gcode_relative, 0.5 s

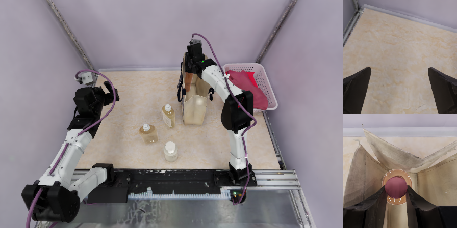R 570 -110 206, 82 6 -56, 2 -100 -7, 30. L 358 313 260, 95 14 -27, 18 -97 16, 91. Camera -111 -22 854, 50 3 -86, 0 -100 -3

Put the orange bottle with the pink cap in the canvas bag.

T1 G91 G1 X0.1 Y-0.4 Z0.2 A0.0 B0.0 C-0.1 S0.0
